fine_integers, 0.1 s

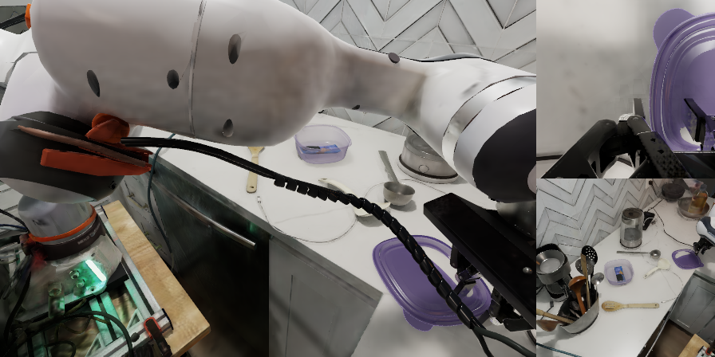R 406 -647 42, 0 2 -100, 52 85 1, 36. Camera 48 -600 413, 55 61 -58, 74 -67 0
40614,-64678,4175,-8519,-30141,-250,3583

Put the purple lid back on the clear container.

40475,-64691,2750,-8898,-30084,-64,3568
